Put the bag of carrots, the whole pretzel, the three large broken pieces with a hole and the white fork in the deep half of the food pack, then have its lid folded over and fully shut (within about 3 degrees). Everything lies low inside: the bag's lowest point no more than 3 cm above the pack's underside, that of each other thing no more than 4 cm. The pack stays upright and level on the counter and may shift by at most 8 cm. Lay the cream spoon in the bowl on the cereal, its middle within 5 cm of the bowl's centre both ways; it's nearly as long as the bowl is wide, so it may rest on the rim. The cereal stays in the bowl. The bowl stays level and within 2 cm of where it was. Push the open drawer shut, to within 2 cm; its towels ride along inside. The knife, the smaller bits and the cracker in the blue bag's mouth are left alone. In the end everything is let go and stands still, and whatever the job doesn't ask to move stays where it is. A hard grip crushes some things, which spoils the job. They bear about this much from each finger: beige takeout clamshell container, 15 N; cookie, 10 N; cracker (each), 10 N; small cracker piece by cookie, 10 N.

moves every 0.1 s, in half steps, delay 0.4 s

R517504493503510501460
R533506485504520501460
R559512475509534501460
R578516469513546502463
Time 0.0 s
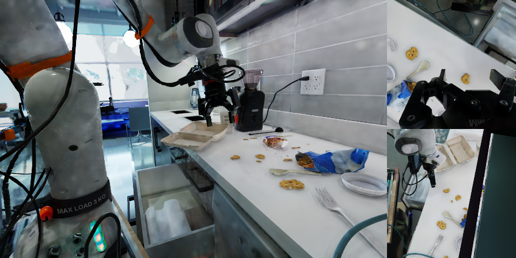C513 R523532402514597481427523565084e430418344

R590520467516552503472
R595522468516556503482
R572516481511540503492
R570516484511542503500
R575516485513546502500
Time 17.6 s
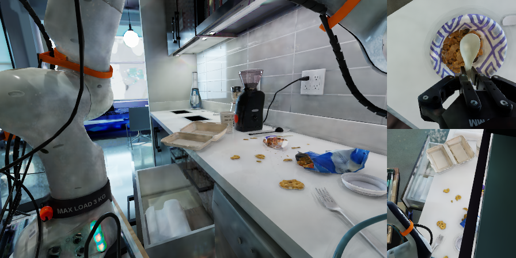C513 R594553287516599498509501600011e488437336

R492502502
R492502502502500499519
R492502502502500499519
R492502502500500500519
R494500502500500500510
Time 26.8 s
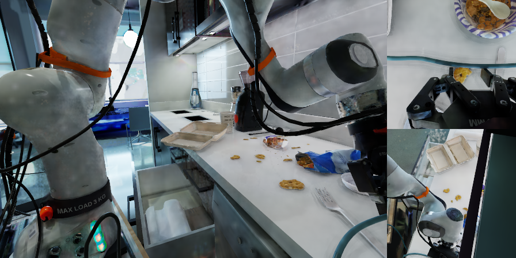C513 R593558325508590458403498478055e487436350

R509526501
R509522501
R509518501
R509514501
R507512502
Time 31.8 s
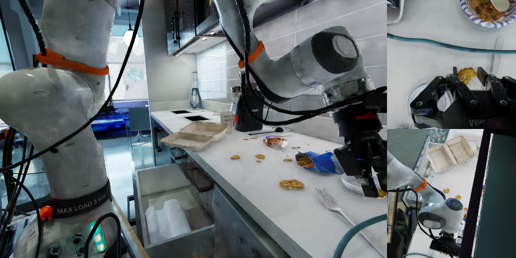C513 R591553334512591460404500472041e482432351

R504498499
hold
hold
hold
hold
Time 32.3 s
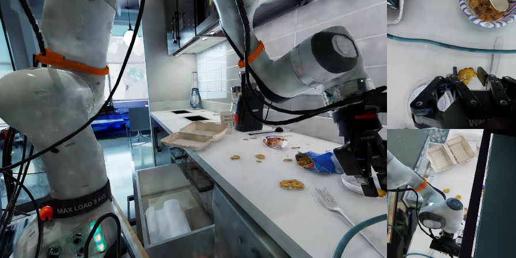C513 R591553334512591460404500472041e482432352

hold
R498474507
R495446516503502501500
R479418546507504502500
R465398574511506503500
R454418592511504503500
R451444597511502501500
R449472592509502501500
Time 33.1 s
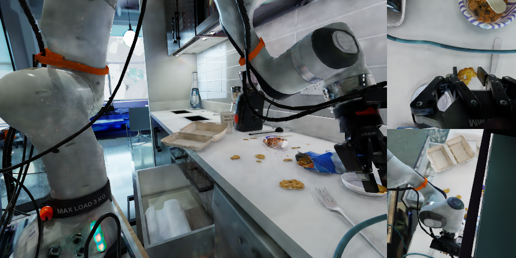C513 R591550335511591460403500474041e481432352

R455494564506502500500
R455504563506504500500
R453504565506504500500
R451502576506506500500
R457498564506504500500
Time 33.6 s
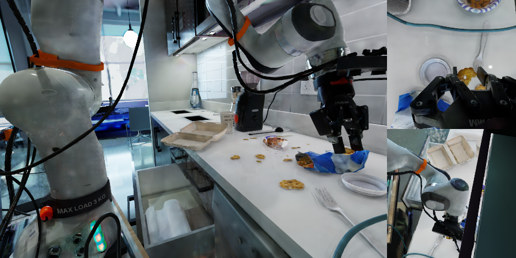C513 R585537352509593465403501477041e472427354

R456496566506504500500
R455496569506504500500
R453498576506506500500
R459498561506504498500
R459498563506506498500
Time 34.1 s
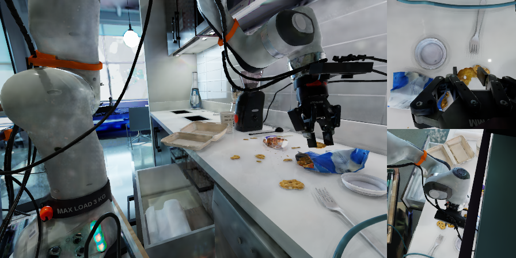C513 R579538365507595469402500479041e470426355

R456498566506506498500
R452498574506506500500
R460498559504504499500
R459496561504504499500
R458498566506506498500
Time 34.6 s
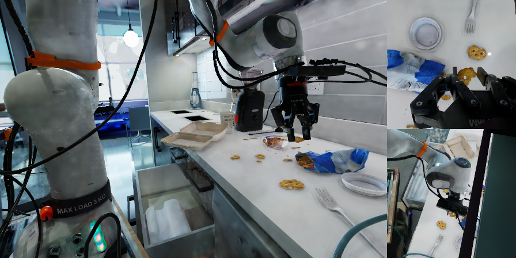C513 R573538379506596472402501481041e467425357

R455498575508506499500
R462498558506504500500
R462496560504504499500
R461496563506506498500
R457496575506506498500
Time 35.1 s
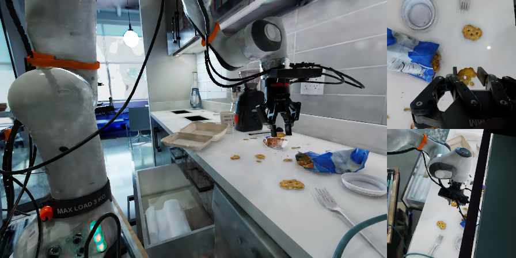C513 R566538393505597475401501484041e466425359

R464496560504506499500
R466496563504506499500
R467496567506506500500
R465494576506506500500
R474496563506504500500
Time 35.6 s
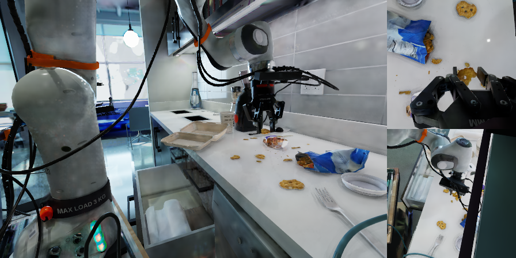C513 R559538407504598479401501486041e464425362

R473496567504506501500
R472500572506506500500
R471502581506506500500
R479504567504506501500
R479506572504506501500
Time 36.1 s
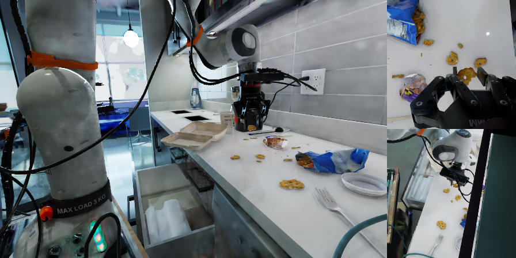C513 R552537420503598483401501488041e463425364

R478506576504506501500
R475506586506506500500
R481506571504506501500
R479506574504506501500
R478506576504506501500
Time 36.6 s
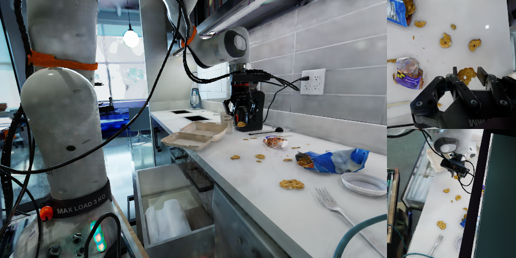C513 R546536432502599486400501491041e463425366

R475506586507506502500
R481508571504506501500
R479508574504506501500
R479508578505506503500
R475506588507506502500
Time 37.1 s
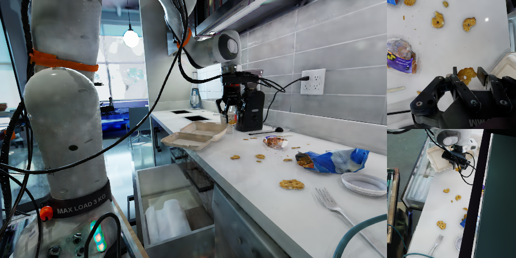C513 R539536446502599489400501493041e464427370

R481506573505506503500
R480506576504506501500
R479506580506506500500
R475506588507506502500
R481506573507506502500
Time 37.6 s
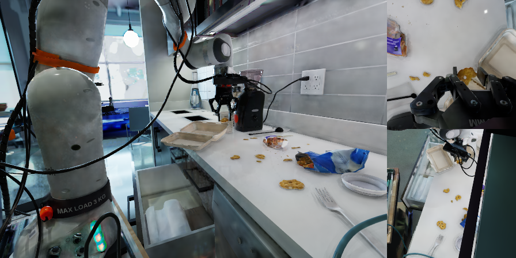C513 R533537460501600493400501495041e465429374

R482518575507506502500
R482528577507506502500
R479538586507508502500
R487534571506506500500
R494552561506504498500
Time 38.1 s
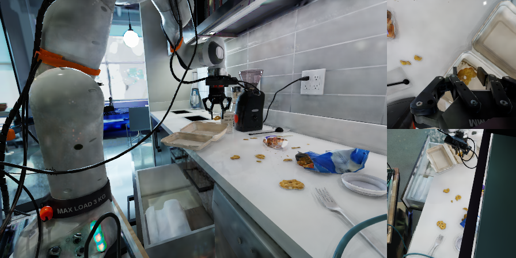C513 R527537473501600496400500497041e467432379

R504564545
R510570537
R513562529
R518554524
R519544521502502493500
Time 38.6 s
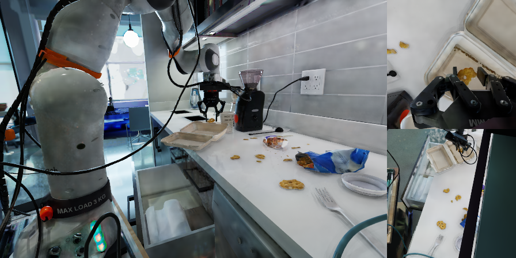C513 R521542484498600498400498500041e469436385

R520538517502502493500
R519532515502500493500
R521526512502500493500
R523524512502500493500
R522524510502500493500
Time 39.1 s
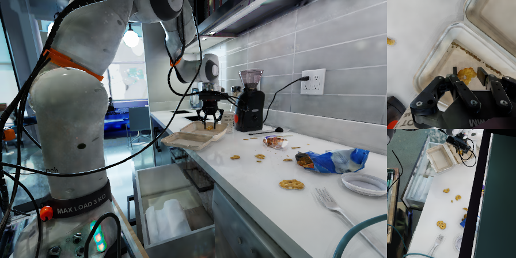C513 R519552488497600499400497501041e472440389

R524526509501500491500
R523526507501500491500
R523522507501500491500
R521516508502500493500
R521512508502500493500
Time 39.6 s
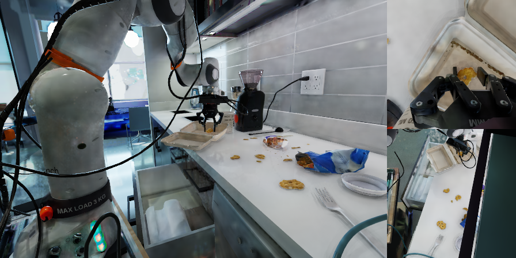C513 R519556488496600499400496501041e473442390

R521508508502500493500
R521508508502500493508
R521508506502500493508
R518508505502500493506
R513506502
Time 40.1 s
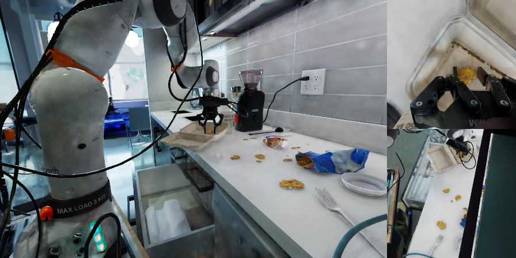C513 R519558488496600499400496501041e473443391

R507504502
hold
hold
hold
hold
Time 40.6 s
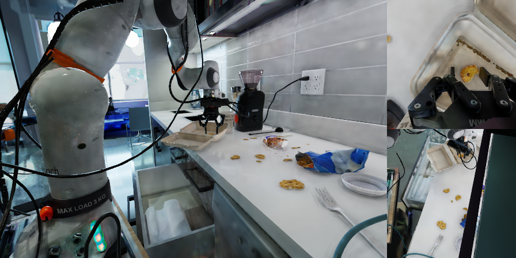C513 R521559489500600500400500500049e474443391

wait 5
R500470494
R503442489
R505404471
R508374451
R508384426497498503479
R507406410497498505479
R503436398498496507481
R491466419499496509491
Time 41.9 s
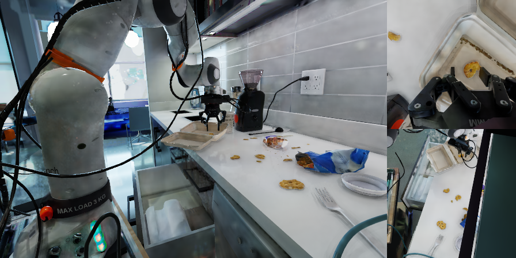C513 R524553489502600501400502501049e473441390

R490484415499496509500
R489494411501496508500
R495496399501496508500
R493494418502496506500
R499492416504496505500
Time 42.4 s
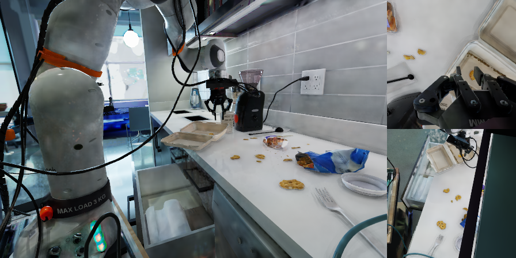C513 R530538477503600500400503502028e469433381

R500492414504496505500
R503492405506496505500
R499492425505498503500
R500492420505498503500
R499492418505496503500
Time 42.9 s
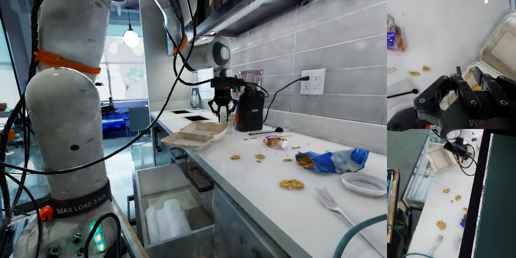C513 R533538463501600498400502501027e466429374

R505492408506496505500
R500492427506496505500
R503492424505498503500
R502492422505496503500
R505494410505496503500
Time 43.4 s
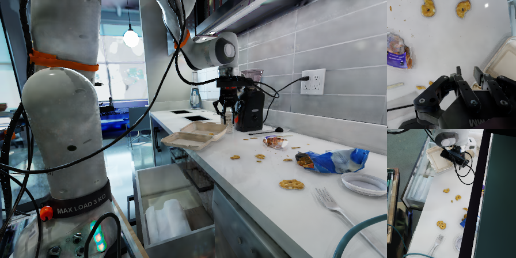C513 R538538449501600497400501501027e463426369

R499494429505496503500
R500492427507498502500
R502492426507498502500
R506492414507496502500
R502492432507496502500
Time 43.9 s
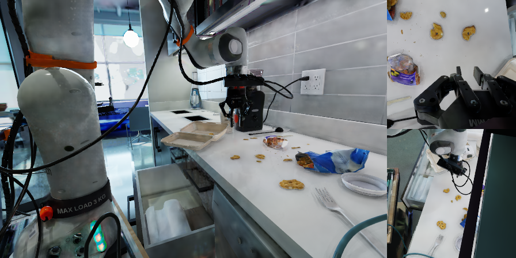C513 R542538434501600497400501501027e460424364

R503494430507496502500
R502494428507498502500
R506494418507498502500
R503494436507498502500
R504494434507496502500
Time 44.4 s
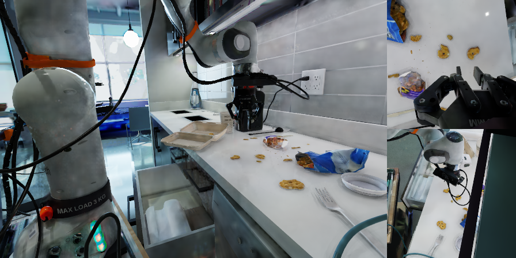C513 R547538420501600497400501501027e457422360

R505494431507496502500
R508494420507496502500
R503494438507496502500
R505494436509498501500
R504494434509496501500
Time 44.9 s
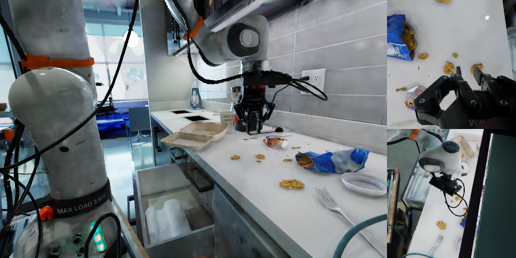C513 R551538406501600497400501501027e456421356

R509494424508496499500
R505494442506496500500
R506494439506498500500
R507494435506496500500
R511494423506496500500
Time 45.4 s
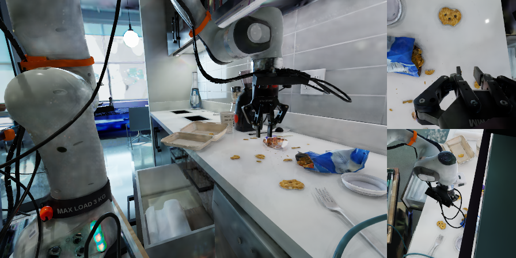C513 R555538392500600497400500500027e455421354

R506496439506496500500
R507496437506496500500
R511496436506496500500
R514496424506496500500
R511496442506496500500
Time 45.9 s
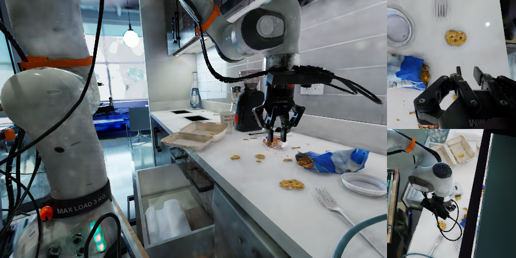C513 R559538378500600497400500500027e455420351

R516496438506496500500
R520496437506496500500
R528496428506496500500
R522498445506498500500
R526502442506498500500
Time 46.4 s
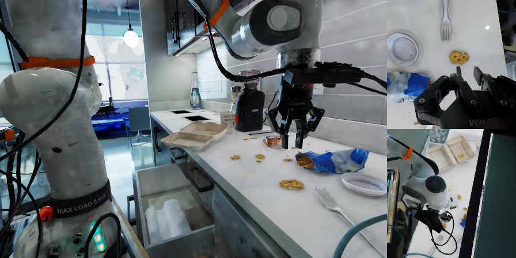C513 R562538364500600497400500500027e456420349

R529504438507496502500
R532506429507496502500
R527506447507496502500
R526524450507496502500
R527540452507496502500
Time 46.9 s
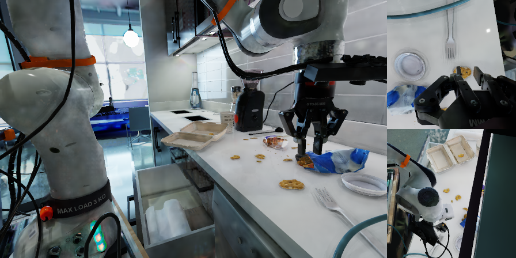C513 R565537350500600497400500500027e457421347

R528550449506496500500
R525544461506498500500
R521548472506498500500
R519546488508498499500
R515544495508498499500
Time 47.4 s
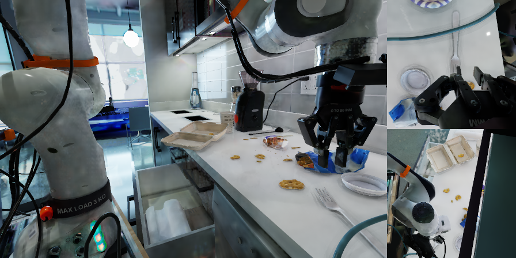C513 R569540338500600497400500499027e462422346

R514540498506498500500
R512534498506498500500
R512528498506498498500
R512524498508498498500
R510522499508498498500
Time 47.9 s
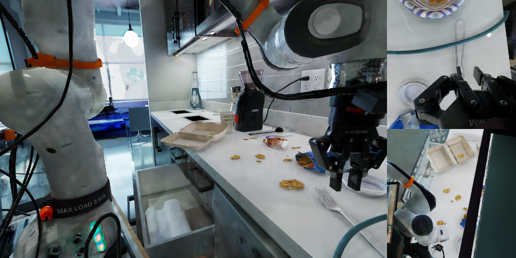C513 R571548332499600497400499499027e468425346

R508520498506498500500
R508520498506498500500
R509516501506498498500
R509510501506498498500
R508506504506498498500
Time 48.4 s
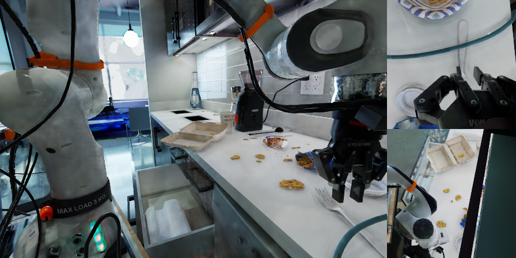C513 R572553331499600497400499499027e471426346

R506502505506498498500
R506502505506498498500
R506502505506498498500
R505502503506498500500
R503502501
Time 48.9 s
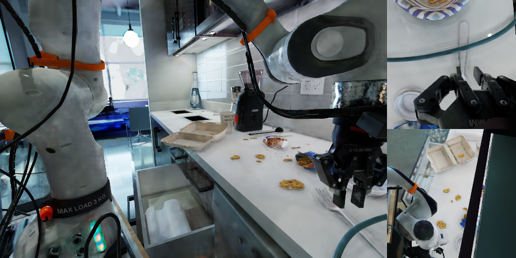C513 R572555330499600497400499499027e473427346

hold
hold
hold
hold
hold
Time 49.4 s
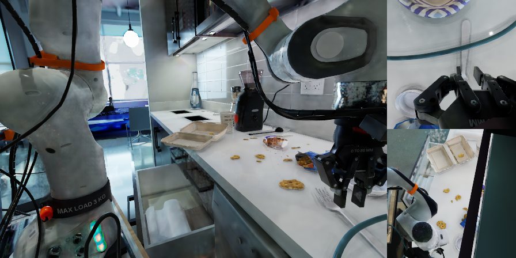C513 R573555330500600500400500498027e473427345

R499512503
R499526503
R499532503
R501534502
R505530503
R505528503
R505518503
R505510503
